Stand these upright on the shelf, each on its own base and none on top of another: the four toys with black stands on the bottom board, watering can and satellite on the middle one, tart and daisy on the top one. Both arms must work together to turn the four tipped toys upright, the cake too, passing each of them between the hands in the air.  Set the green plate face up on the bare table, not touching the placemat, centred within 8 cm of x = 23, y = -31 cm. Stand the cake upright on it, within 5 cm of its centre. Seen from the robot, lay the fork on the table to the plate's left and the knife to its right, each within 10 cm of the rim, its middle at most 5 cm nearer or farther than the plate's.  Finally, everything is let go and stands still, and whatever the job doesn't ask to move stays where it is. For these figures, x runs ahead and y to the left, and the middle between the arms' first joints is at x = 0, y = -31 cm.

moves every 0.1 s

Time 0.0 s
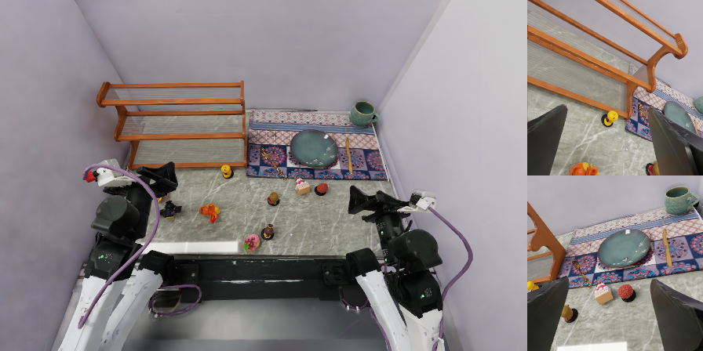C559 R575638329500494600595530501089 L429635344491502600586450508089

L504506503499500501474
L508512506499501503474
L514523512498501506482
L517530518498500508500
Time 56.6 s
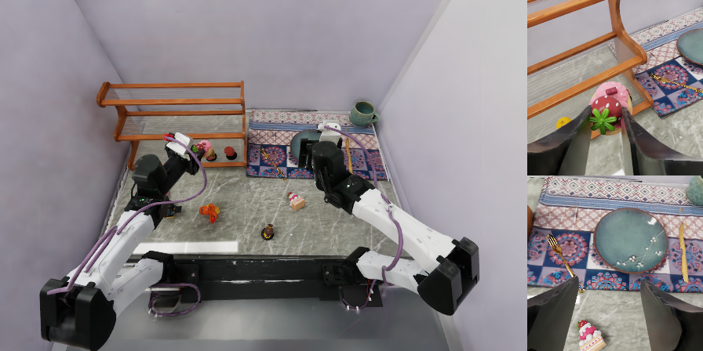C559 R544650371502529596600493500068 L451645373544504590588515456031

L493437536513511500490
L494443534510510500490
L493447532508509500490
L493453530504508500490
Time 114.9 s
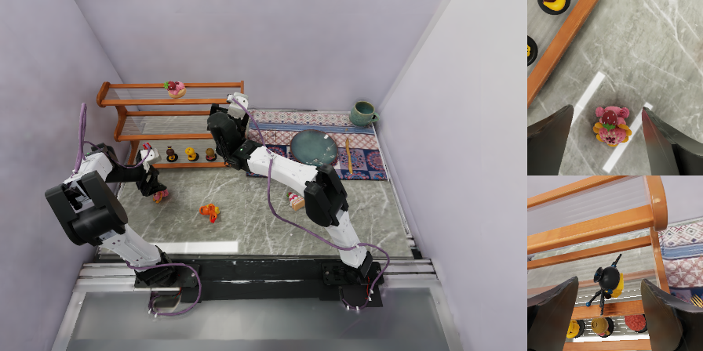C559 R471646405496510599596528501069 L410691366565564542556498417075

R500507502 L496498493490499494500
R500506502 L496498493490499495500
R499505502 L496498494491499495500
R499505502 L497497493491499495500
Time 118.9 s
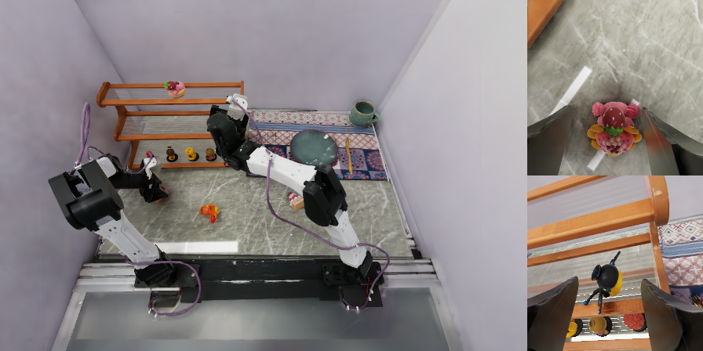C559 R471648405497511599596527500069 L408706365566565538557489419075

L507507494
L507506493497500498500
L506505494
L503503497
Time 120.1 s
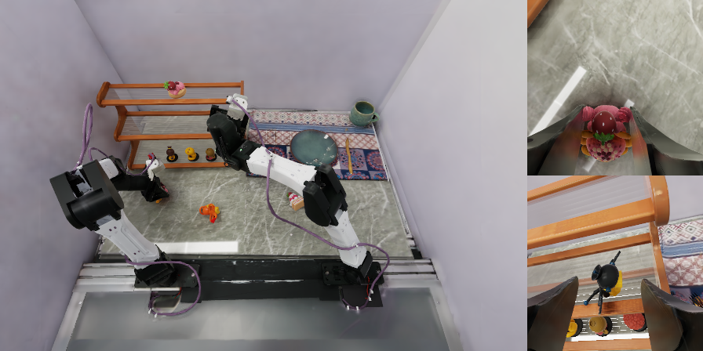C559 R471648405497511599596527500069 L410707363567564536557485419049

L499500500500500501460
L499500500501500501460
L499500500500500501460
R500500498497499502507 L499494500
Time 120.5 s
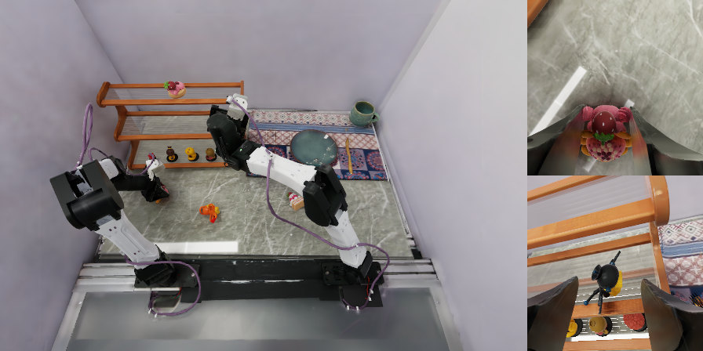C559 R471648405496511599596528500070 L410707363567564536557486419049

R500501497495497505507 L499487500
R500504493490494510505 L506476500500501500490
R501503490486491514500 L513464499500502499490
R504501488485490515500 L526458501501505498490
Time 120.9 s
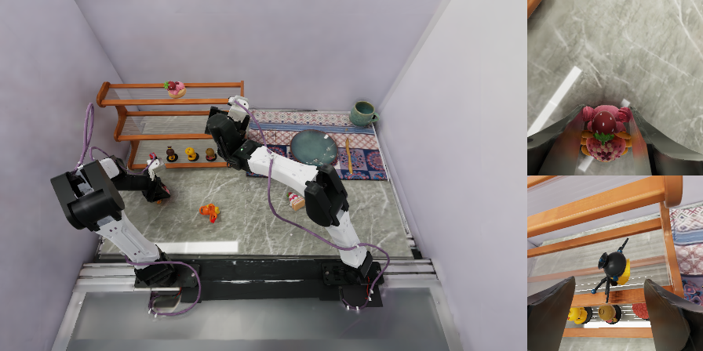C559 R469651403489518598593536504076 L412705362569564533556483419049

R507499489485491515500 L534456503503506497490
R507500490486492514500 L538460504503506496490
R504504489485492513500 L540464502501506495490
R503508488485491512500 L541467501501505494490
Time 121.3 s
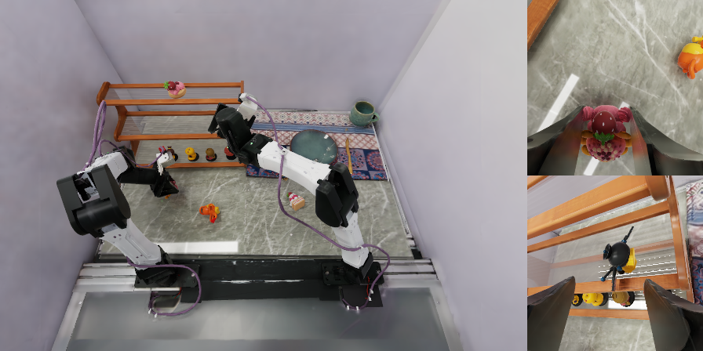C559 R470650401478528594587549506076 L424697363573562528548482414049

R503508489485491512500 L541467501501505494490
R504506488485491512500 L542466501501505494490
R504502489486492513500 L542467500501505493490
R504501488486492513500 L542467500501505493490
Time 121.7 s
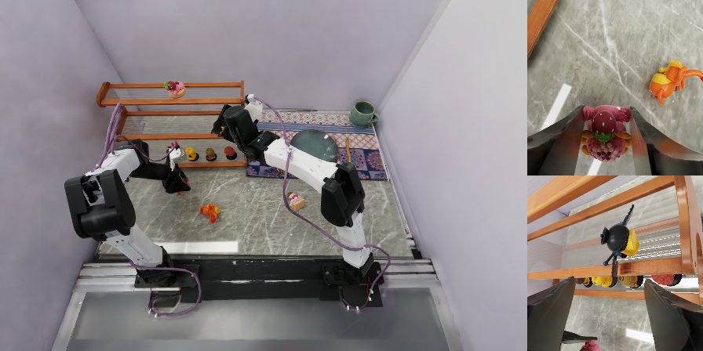C559 R470653399468536588581558506076 L436691362578559522541479411049

R504501486487492513500 L542467501501505493490
R504501485487491513500 L542466503502505493490
R504501485487491513500 L542465505503505493490
R503500484487491514500 L541463507505505493490
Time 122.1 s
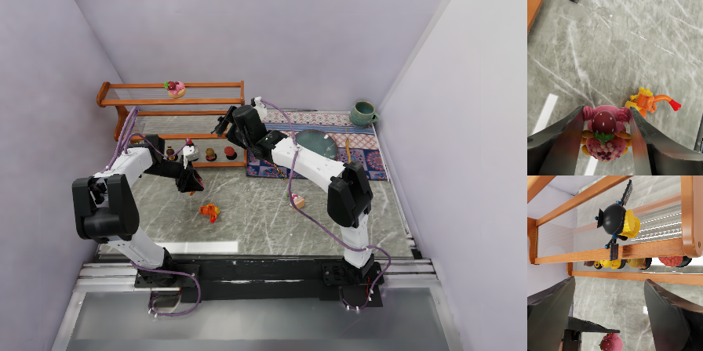C559 R471656396457542580573568503076 L450686359582555513532473409049

R503500483487492515500 L541461509506505493490
R503500481487492515500 L541460510507505493490
R502500477486491517500 L537461511506505494490
R502499473486489520500 L533463511506504494490
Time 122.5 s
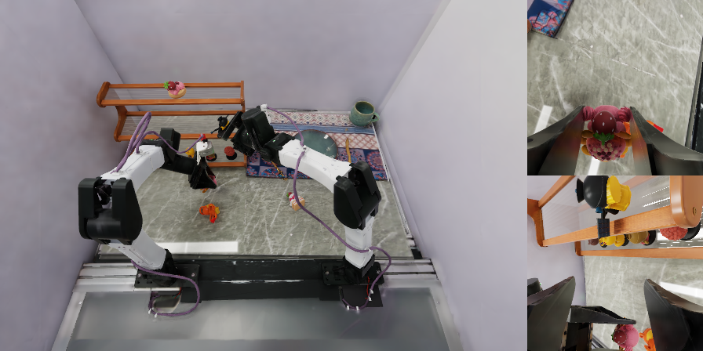C559 R473661389445549568564577497076 L464680359586551506524470407049

R503500468485489522500 L521469511506502495490
R503500465484488523500 L511476510506500496490
R502499462484488524500 L504481509506499497490
R500497462486488523500 L502482509507499497490
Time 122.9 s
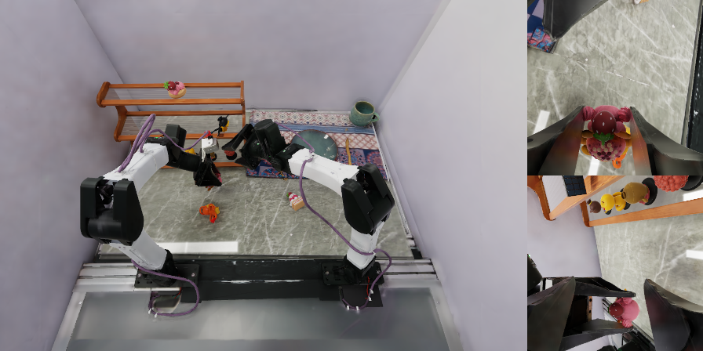C559 R476667379432550553551585486076 L468677359587549504522469407049

R499493471490491519500 L502482509507500498490
R498490476492492518500 L501482509507500498490
R499488481494493516500 L501483507507500498490
R502490482494494515500 L501486505506500498490
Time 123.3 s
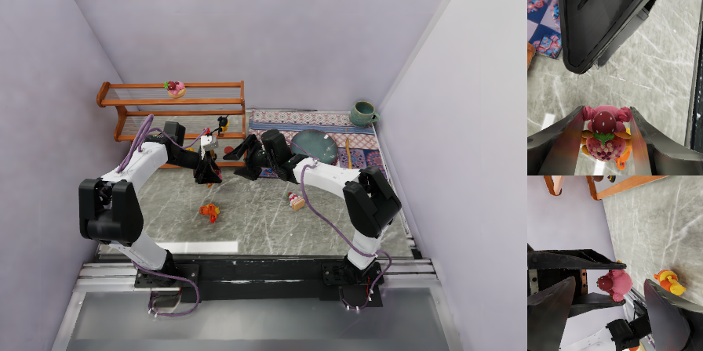C559 R475670371423546544541589480076 L468675361588548506522472406049

R502491485495495513500 L501492502503500499490
R502490488497496511500 L500498502
R501488493499497509500 L499502502
R501488494499497508500 L499503501
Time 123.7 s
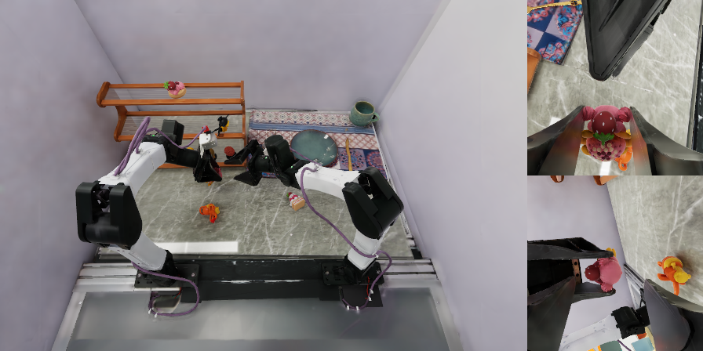C559 R476671366417542537534591476076 L469672361588547508521475405049

R502489494499498507500 L499504500
R503492493498498507500 L499504500
R503494492498498506500 L499504500
R503494493498497506500 L499504500
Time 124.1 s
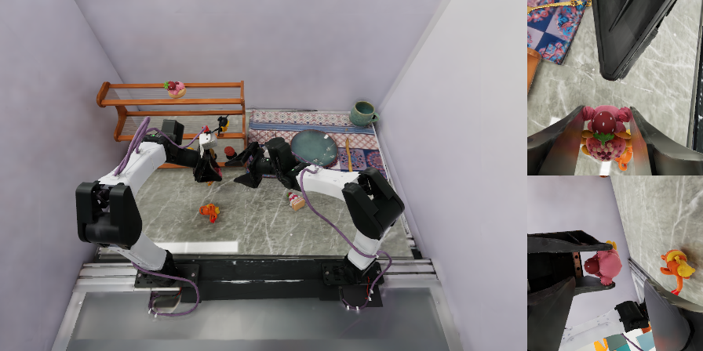C559 R476671364415540535531591473076 L469672362588547508521475405049

R502492496500498505500 L499504500
R502491498501499504500 L500504500
R502491500501499504500 L499503500
R502492500501500503500 L499502500
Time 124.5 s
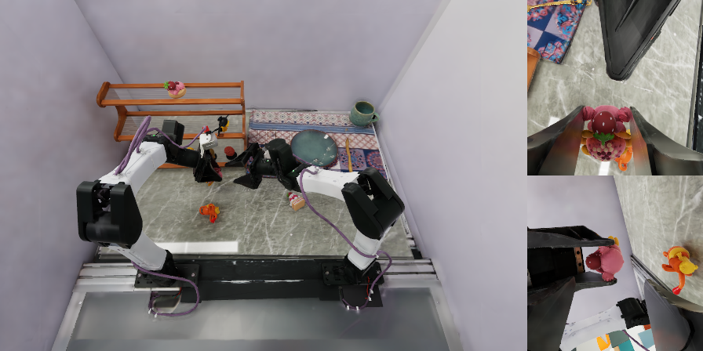C559 R476671363414538533529592473076 L469672362588547507521475406049

R502493500
R503494500
R502494500
R502495500
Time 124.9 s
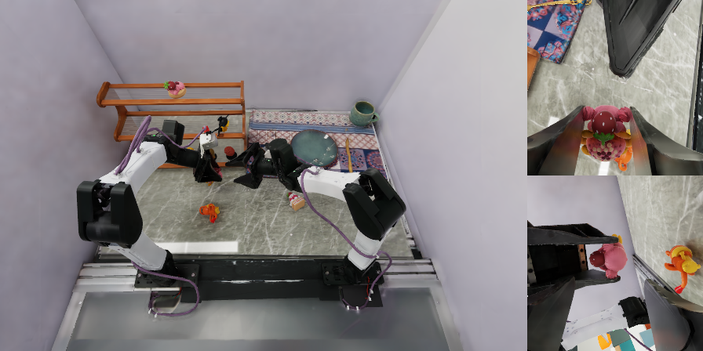C559 R476670363413536534528592473076 L469673362588547507521475406049

R501497500
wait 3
R494503500
R487504500500499500500
R477507501
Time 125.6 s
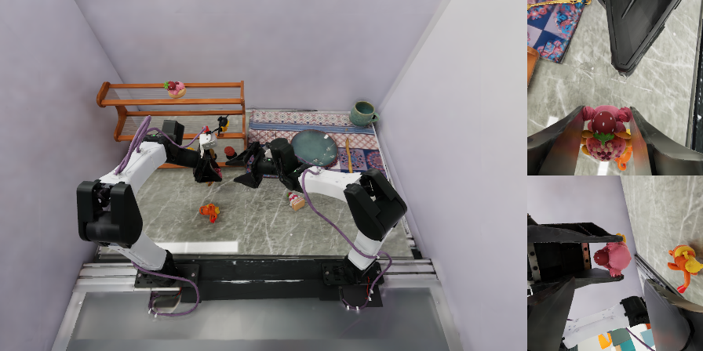C559 R476669363413535534527593474076 L468673361588547507521474406049

R471509503501499501500
R467511503
R473509503
R477506504
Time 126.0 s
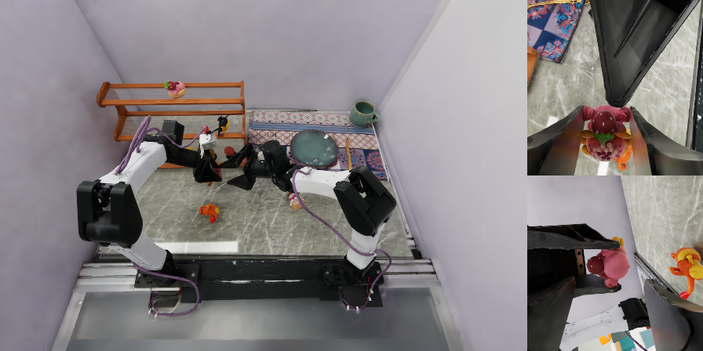C559 R470671362412535531527593474076 L468673361588547507521474406049

R479503506
R478503506
R478506505
R480508504
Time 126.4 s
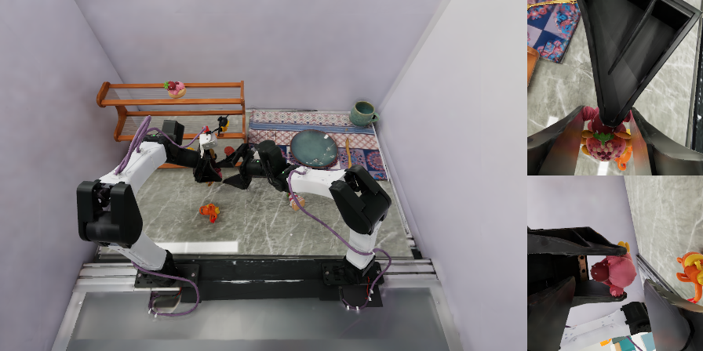C559 R467671363411533532526593475076 L468673361588547507521474406049

R481508505
R481508504
R482507504
R485506504
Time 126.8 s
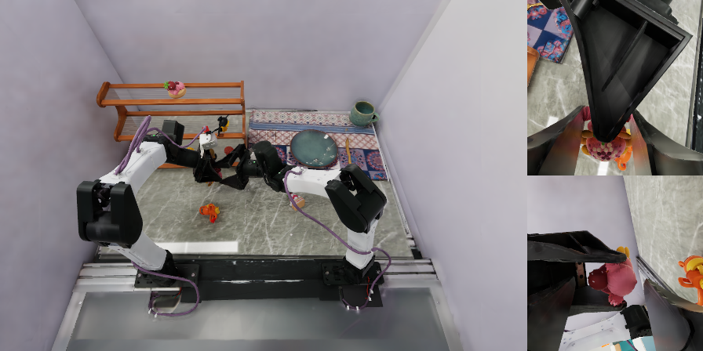C559 R464672363411534532526593474076 L468673361588547507521474406049

R488505504
R490505504
R490505504
R491504503
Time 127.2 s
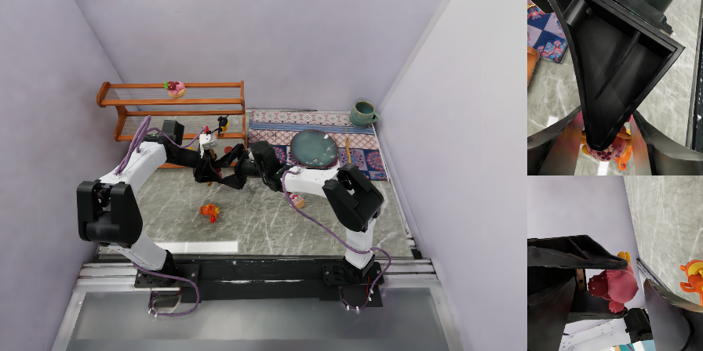C559 R462673364412534533526593475076 L468673361588547507521474406049

R495503501
R498501501
hold
hold
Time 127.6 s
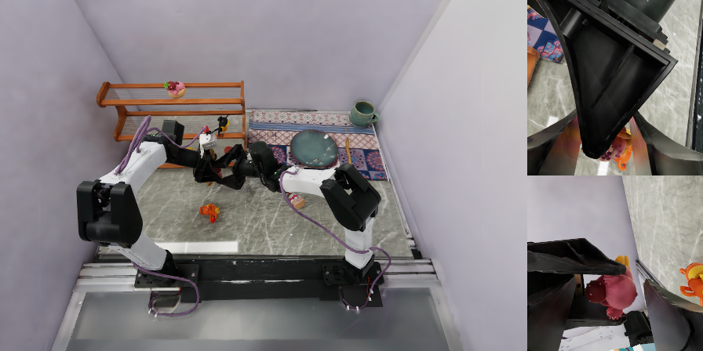C559 R461673364412534533527593475076 L468673361588547507521474406049

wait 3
R501502499
R501504499
R501504499500500500460
R501504499500500500460
R501504499499500500460
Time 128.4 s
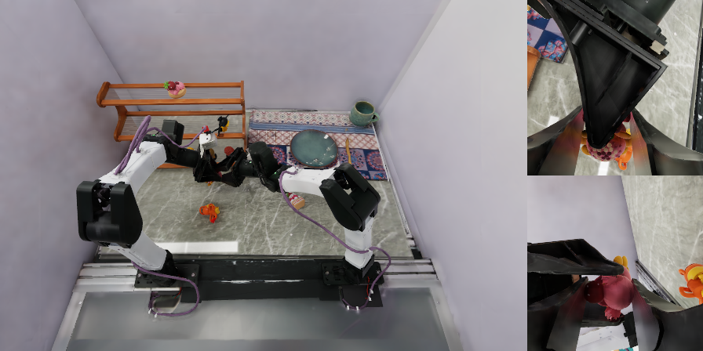C559 R461674364412534534527593475048 L468673362588547507521474406049

R501501499500500501460
R501501499500500501460
R501501499500500501460
R501501499
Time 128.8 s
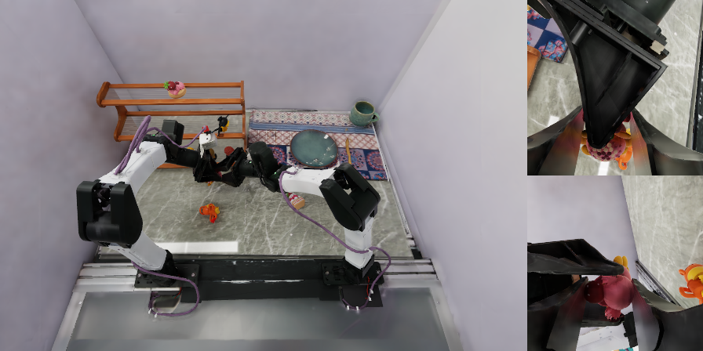C559 R461674364412534534526593475048 L468673362588547507522475406049

R501501499
R501501498
R501501499
R501501499
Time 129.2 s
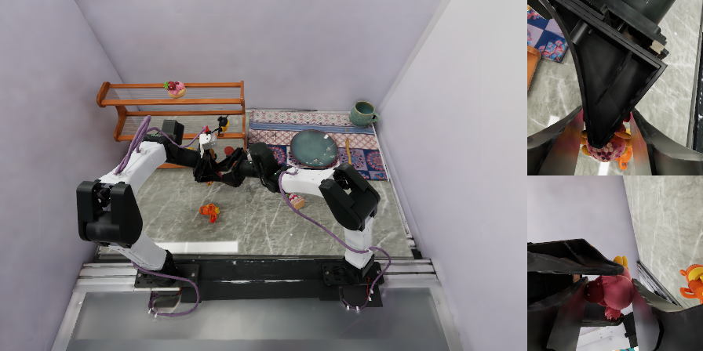C559 R461674364412533534525593475048 L468673362588547507521475406049

R501501499
R501501499
hold
hold
hold
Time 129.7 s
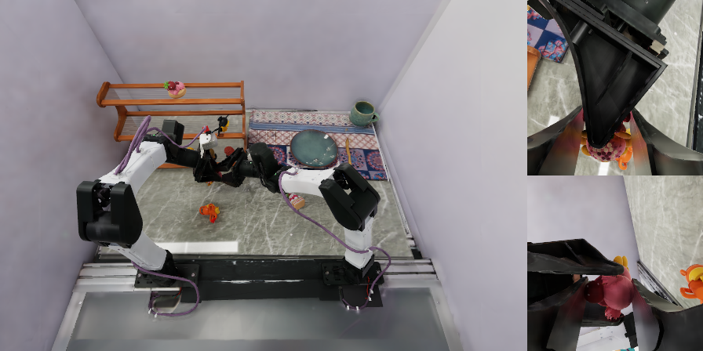C559 R461674364412533534525593475048 L468673362588547507521475406049

L501501499500500500527
L501501499500500500527
L501501499500500500526
L500501500
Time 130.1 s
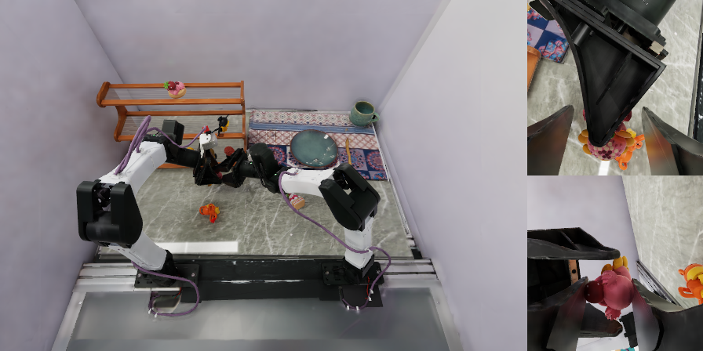C559 R462674364412533534525593474048 L468673362588547507521475406075

L500501499
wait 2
L497497499
L494494499
L486486499
L478478501
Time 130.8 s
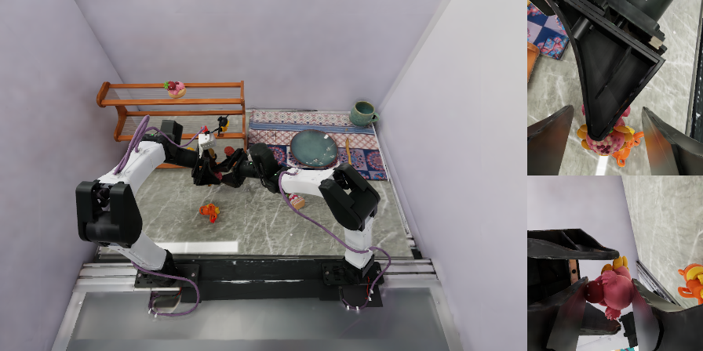C559 R462674364412533534526593474048 L467673361588548507522473406075

R505497501498500500490 L474468502501500499500
R509494502496500501490 L474465500500500497500
R520488503492501502490 L490469495497497492509
R530481503487501504490 L506473492495493487509
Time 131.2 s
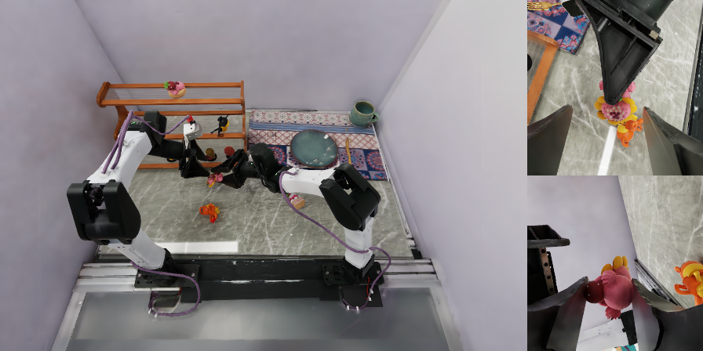C559 R462675363412535533527592473048 L459664364587547512525476406077

R540473505483503505490 L520478492495490484506
R544468506481503506490 L525477494496488482500
R539471502481502506490 L526474500499488483500
R538476499480500506490 L526473506501488483500
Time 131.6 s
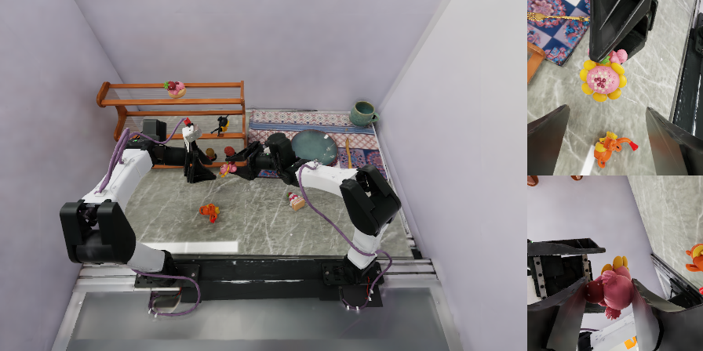C559 R476666368412535533520589458048 L464661360591536520533465413083

R539481497478500505490 L525474508500488483500
R539483497477500505490 L524475509500488484500
R541481497477500505490 L524473509501487484500
R541478497477500506490 L524472511502485484500
